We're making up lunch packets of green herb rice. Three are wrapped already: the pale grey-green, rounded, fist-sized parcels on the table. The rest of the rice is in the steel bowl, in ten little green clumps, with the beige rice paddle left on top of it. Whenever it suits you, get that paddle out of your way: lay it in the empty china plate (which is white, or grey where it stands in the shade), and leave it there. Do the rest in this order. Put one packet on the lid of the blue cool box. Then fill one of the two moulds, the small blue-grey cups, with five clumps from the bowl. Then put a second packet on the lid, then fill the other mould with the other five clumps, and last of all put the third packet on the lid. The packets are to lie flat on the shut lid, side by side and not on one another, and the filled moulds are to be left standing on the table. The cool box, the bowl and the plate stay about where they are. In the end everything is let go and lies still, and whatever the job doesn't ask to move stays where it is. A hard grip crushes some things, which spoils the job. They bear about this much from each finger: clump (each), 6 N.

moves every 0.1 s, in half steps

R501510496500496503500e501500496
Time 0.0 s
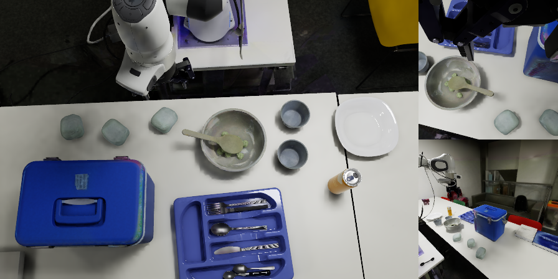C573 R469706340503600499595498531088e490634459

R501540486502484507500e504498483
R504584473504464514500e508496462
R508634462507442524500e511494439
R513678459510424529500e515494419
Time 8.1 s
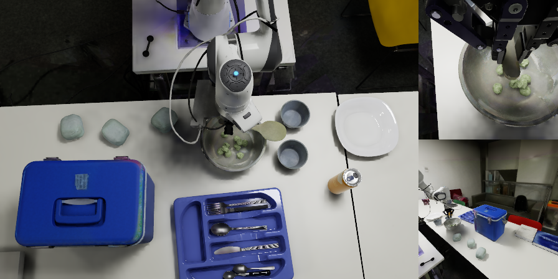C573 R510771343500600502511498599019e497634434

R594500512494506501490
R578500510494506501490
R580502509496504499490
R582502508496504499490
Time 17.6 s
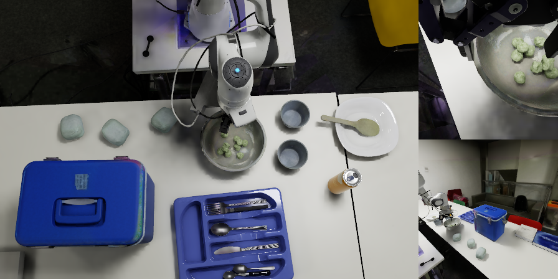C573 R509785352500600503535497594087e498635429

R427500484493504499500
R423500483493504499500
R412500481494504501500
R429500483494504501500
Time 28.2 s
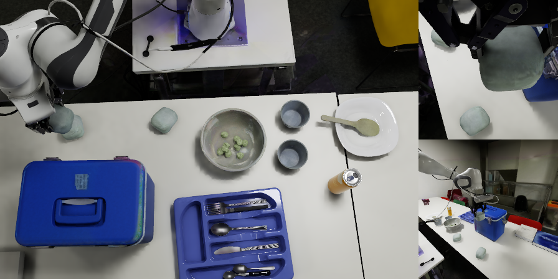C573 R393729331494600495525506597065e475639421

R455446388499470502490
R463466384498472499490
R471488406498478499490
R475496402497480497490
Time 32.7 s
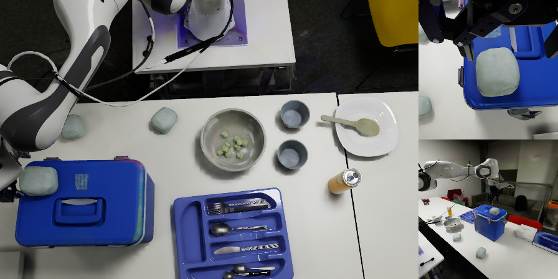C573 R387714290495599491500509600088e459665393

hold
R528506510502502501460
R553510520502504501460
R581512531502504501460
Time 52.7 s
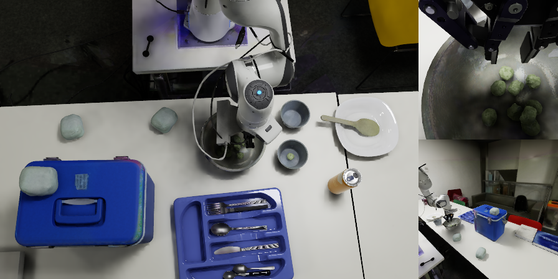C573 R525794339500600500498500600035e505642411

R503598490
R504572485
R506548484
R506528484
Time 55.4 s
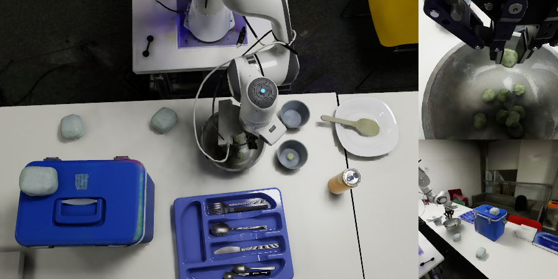C573 R526784336500600499498501600024e503639418

R492498519
R495496509
R499494502
R500494497
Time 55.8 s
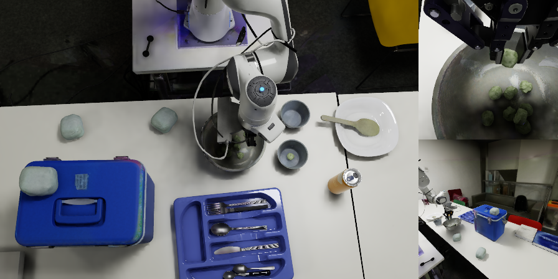C573 R526784338500600500498500600024e502639419

R500496497
hold
hold
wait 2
R529498487
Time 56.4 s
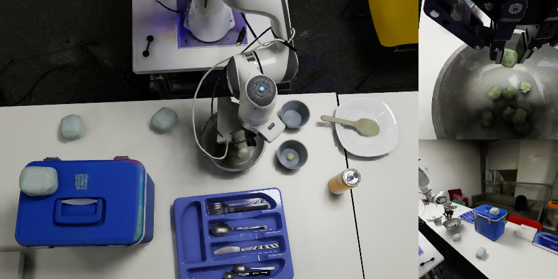C573 R526783337500600500499500600024e502638419

R558496477
R555498478
R570500469
R579506464
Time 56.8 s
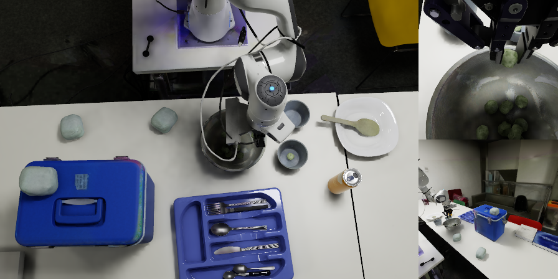C573 R533781336501600499496501600024e504639419

R593508457
R579512461500506503500
R583518459502504504500
R583524457502504504500
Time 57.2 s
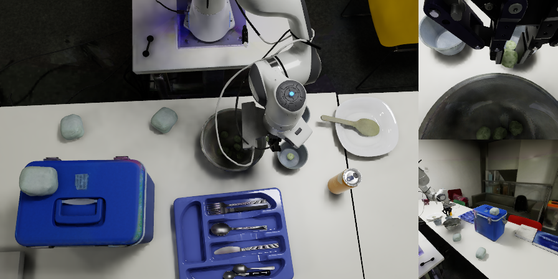C573 R544780332502600500497500600024e507641415

R591526453502504504500
R592544451501504506500
R588562453501504506500
R562560463501504506500
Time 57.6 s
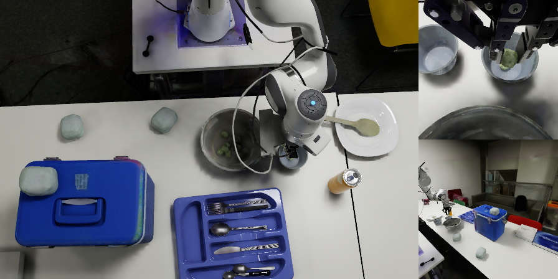C573 R556783328502600500497500600024e512645409

R540580471501504506500
R520594475499504504500
R512582479497504503500
R509590479496504502500
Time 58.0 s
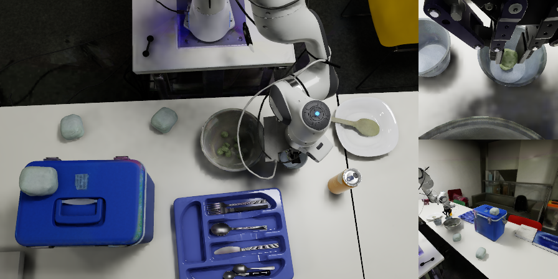C573 R559792327501600502497498600024e515650403

R509596479495504503500
R508576478495504503500
R507556479495504503500
R507536479495504503500
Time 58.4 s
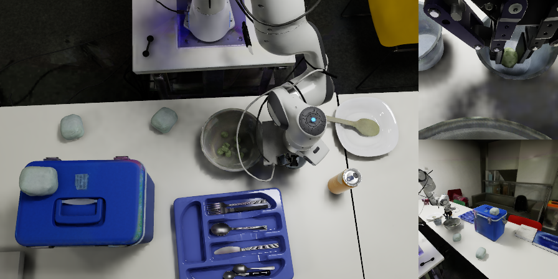C573 R559800327501600503497497600024e517654398

R507522479495504503500
R505520481495504503507
R506522484495502503507
R505524488495502503505
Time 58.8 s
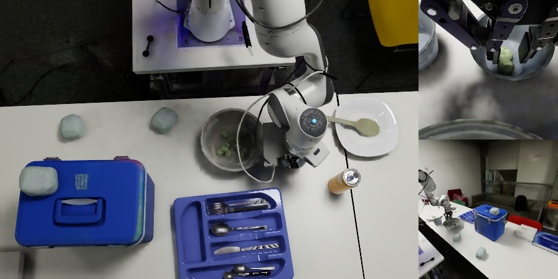C573 R560801325501600501498499600031e518655397

R504520493
R501498498
R499476502
R499440502
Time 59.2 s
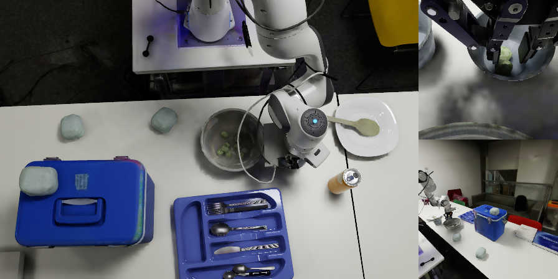C573 R560801325501600500498500600031e518655397

R496406505
R496388505500500503514
R496384507502500501514
R497416513503500503511
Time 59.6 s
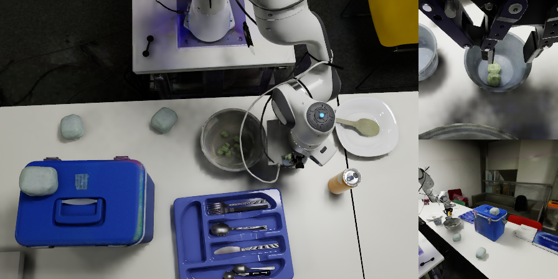C573 R560788322500600498498502600044e516650403

R496452517
R496482520
R498498522
R499502520
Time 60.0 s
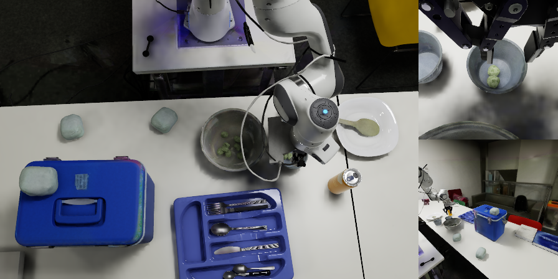C573 R560784323500600499498501600045e514647406

R500500516
R501496511
R501494506
R500494503
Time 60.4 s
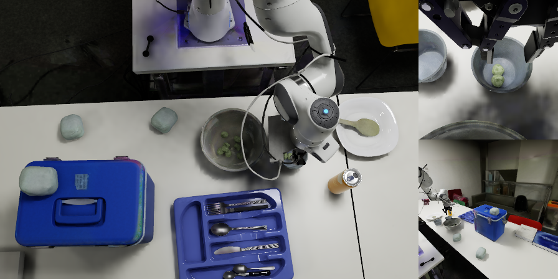C573 R560784324499600500498500600045e514647406

R500494503
hold
hold
hold
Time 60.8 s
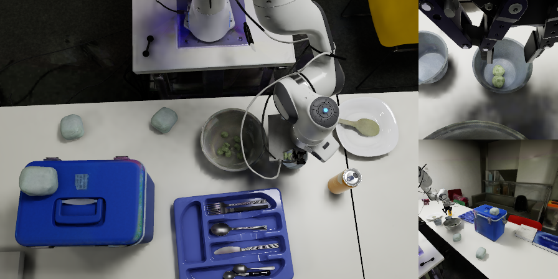C573 R560783325499600500498500600045e514647406

hold
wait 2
R473500501500508500500e491494505
R407498512500526500500e467478522
R320496533499552502500e436460549
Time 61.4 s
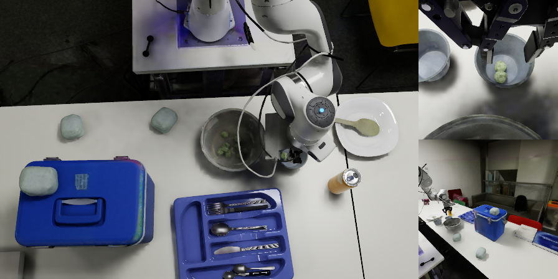C573 R558784325499600501501499600045e514646407

R243494563497574500500e411444580
R294490555496558499500e427452572
R297490586493562499500e429450592
R330490599491562498500e443456598
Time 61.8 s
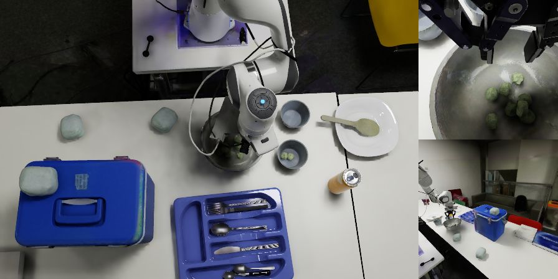C573 R521784335499600503536497593045e502640416

R364494593491554498500e456466588
R414492564493536499500e474476566
R463488532493518499500
R496488505493508499500
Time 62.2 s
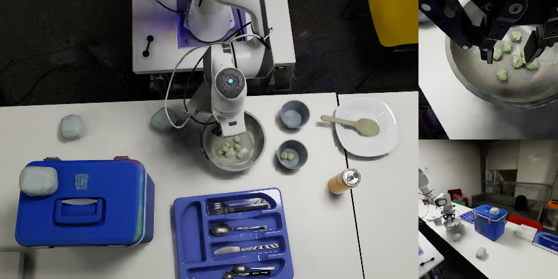C573 R507784346499600503552498586045e497636424

R506492492493504499500
R503494487493504499500
R500496487493504499500
R498496490
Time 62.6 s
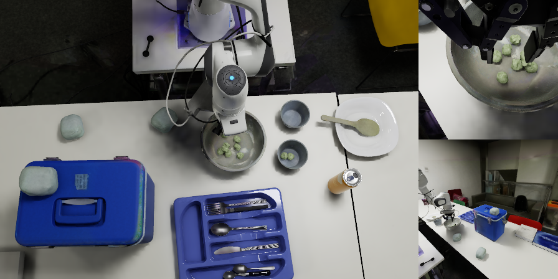C573 R508784345500600501553499585045e497636425

R498498493
R498498496
hold
hold
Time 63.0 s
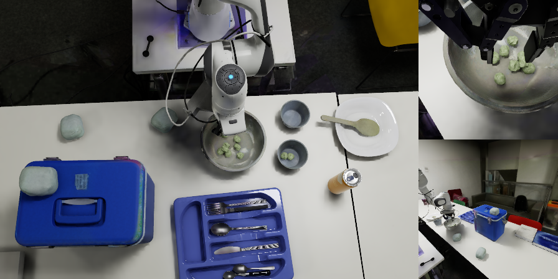C573 R507783344500600500554500584045e497636425

hold
hold
R499524502502502501488
R500548500502504501488
R500576500502506501491
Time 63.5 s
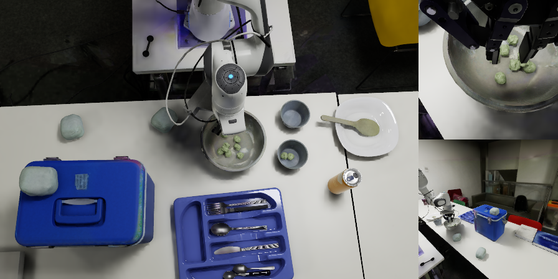C573 R507785345500600499555501583032e497636424

R501600498502506501500
R501604496502506501500
R499606494
R499602492
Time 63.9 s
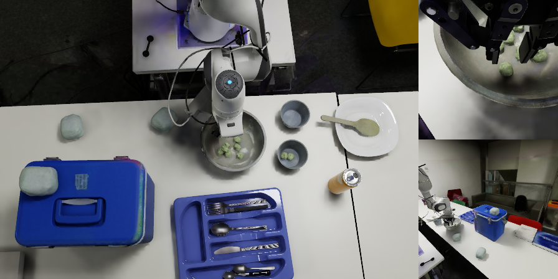C573 R508797346501600499558501581032e498640413

R499576489
R497552485
R496530483
R494518485
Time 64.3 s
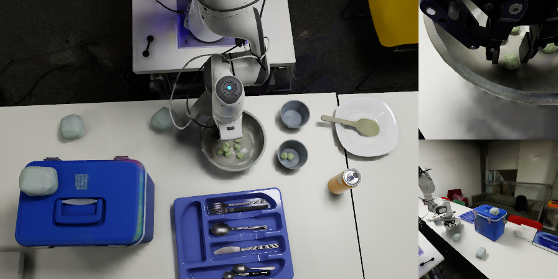C573 R508803346501600499559500581032e499644406

R493512486
R495512488
R496524492
R499534494
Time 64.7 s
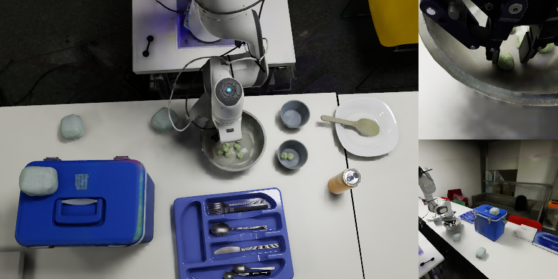C573 R507805345500600499558501581032e499645405

R501530498
R503522500
R501510498502500501489
R503502497500500500489
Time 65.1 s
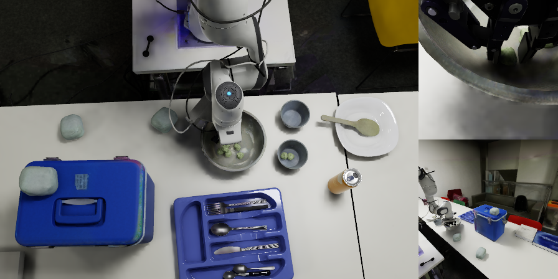C573 R507808345500600500558500581030e499647402

R503498497500500500492
hold
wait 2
R502482507
R501466511
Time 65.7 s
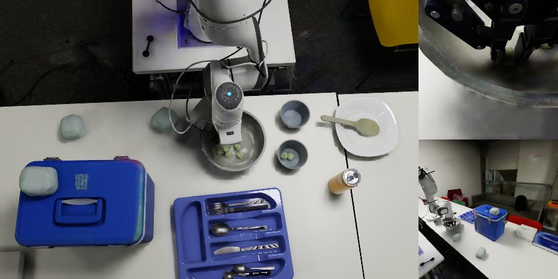C573 R507807344500600499558501581021e499646403

R501422511
R500382513
R501354511
R503344513
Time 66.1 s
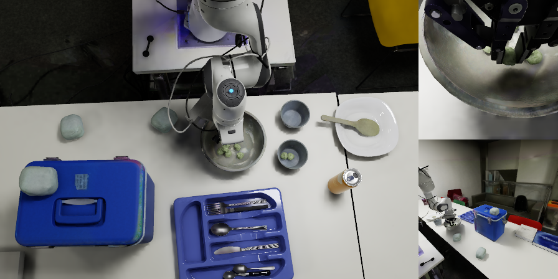C573 R507795341499600499558501582021e498641412

R502382520
R500426526
R499466530
R498490527
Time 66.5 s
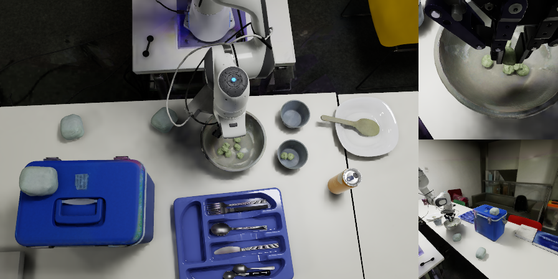C573 R508784342498600498558502581021e497636424

R499498523
R499496520
R500494516
R498492509
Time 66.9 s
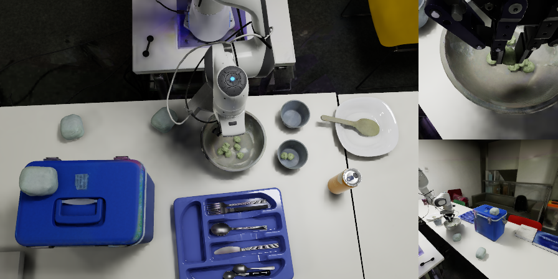C573 R508784344500600500559500581021e497636424

R498492506
R499494502
hold
hold
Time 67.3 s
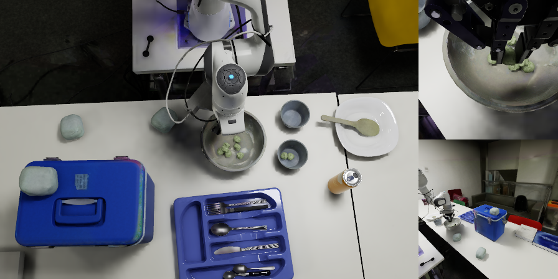C573 R507783344500600500558500582021e497636426

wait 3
R527502489500508500500
R555500478500516500500
R581498465500524500500
R595500457502528501500
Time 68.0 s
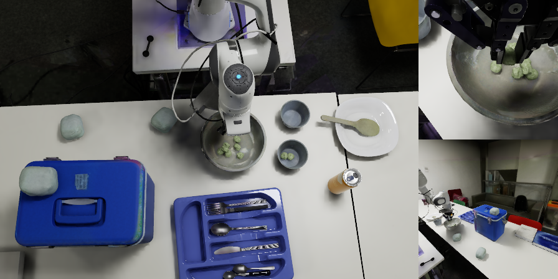C573 R514782343500600499562501578021e498636425

R602504452502530501500
R581510458502524501500
R580512457502524501500
R578514456503526503500
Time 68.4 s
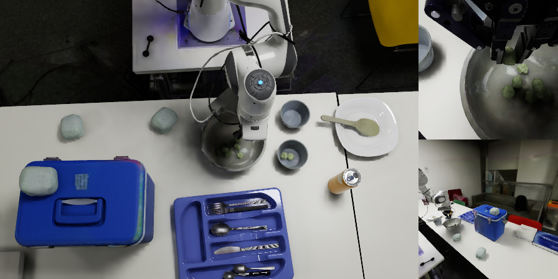C573 R526781338501600499571500571021e501637422

R588512450503530503500
R575512456502524504500
R578514456502524504500
R579514454502526504500
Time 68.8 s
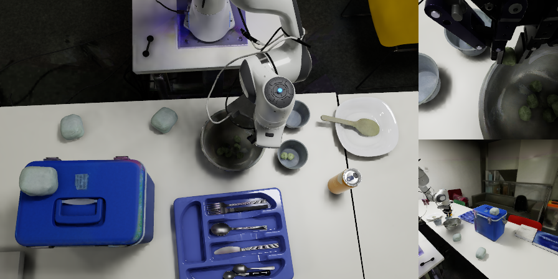C573 R537780334502600500579499562021e504639417

R588514450502530504500
R574516457501524506500
R577522457501524506500
R578528456501526506500
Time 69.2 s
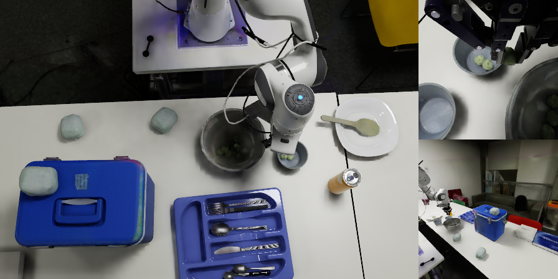C573 R549779329503600500585498552021e507642413

R586530452501530506500
R567530459502522507500
R564546460502516507500
R561562457501510506500
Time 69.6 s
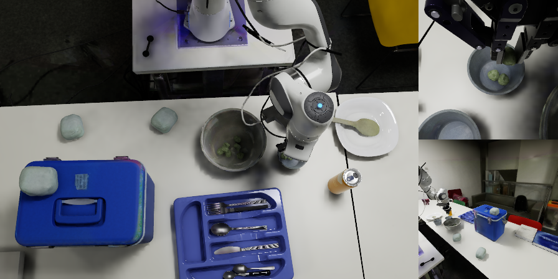C573 R559780326503600500589497545021e511645408

R546560463499508507500
R530580470499506507500
R516598474499506507500
R508586478498504506500
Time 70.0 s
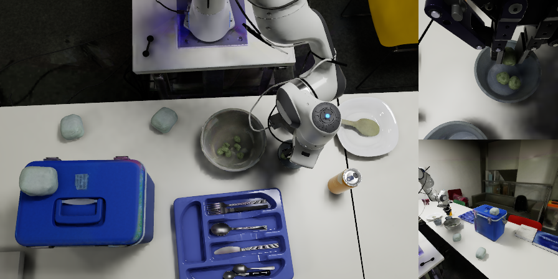C573 R564789324502600502590497543021e514650401

R505596478496504505500
R505600478495504506500
R505580481493504505500
R505560481493502505500
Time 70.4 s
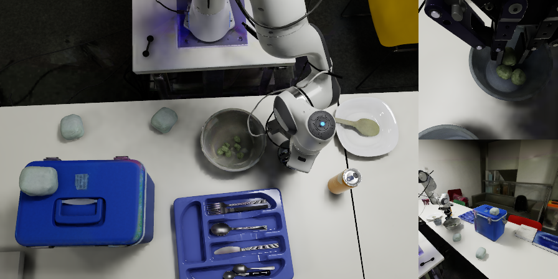C573 R564799324502600503590497543021e517655396

R507540482493502505500
R504526483493502505500
R504522483493502505507
R503526484495502506507
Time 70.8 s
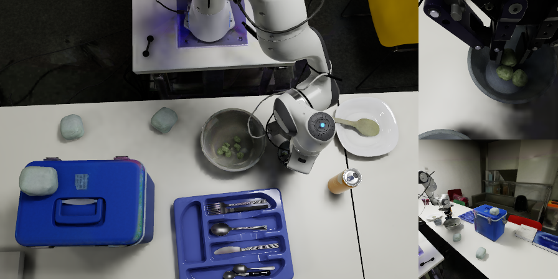C573 R564800323502600502590498543024e517656395

R503524490496502505500
R504520493
R500498497
R494478501
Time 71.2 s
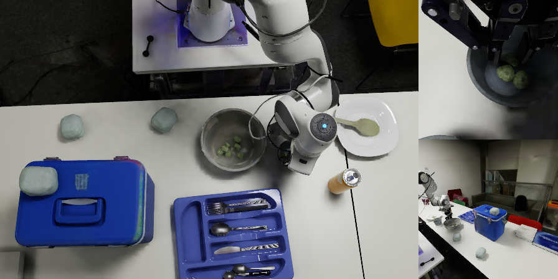C573 R565802322500600501591500543028e519658394

R495442503
R495408506
R495388506502502501517
R495382509502502501517
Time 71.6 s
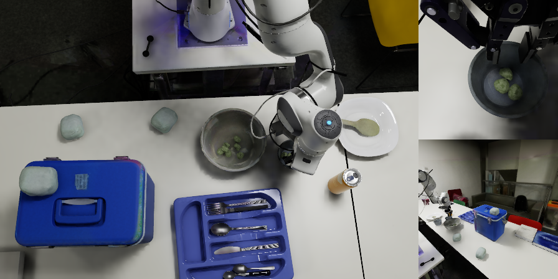C573 R565792319500600498591501542036e517654398

R496414515504502501514
R498448522
R497480526506502499500
R497496526507502498500
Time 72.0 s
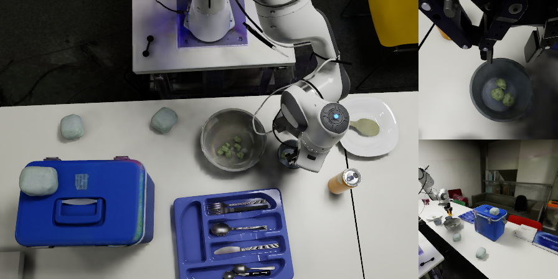C573 R565784318499600497590502543045e515650402

R497500526507502498500
R498498524507502498500
R498496519
R497494513
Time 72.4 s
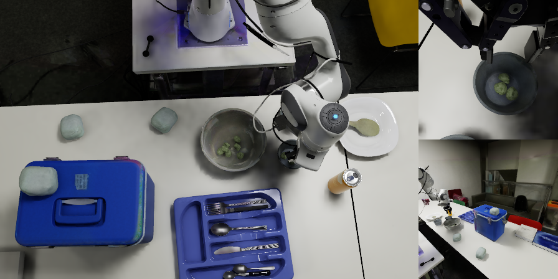C573 R565784321500600500591500541045e515650402

R495492506
R495494503
R496496502
hold
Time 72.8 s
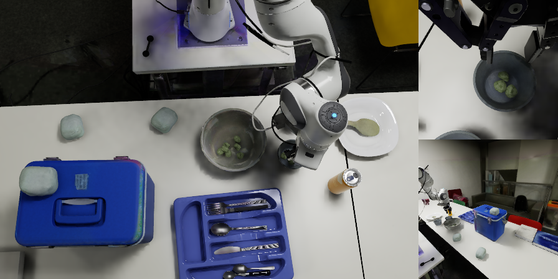C573 R564783322500600500591500541045e515649403

hold
hold
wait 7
R479500501499508502500e493496505
R420500515499526502500e475478524
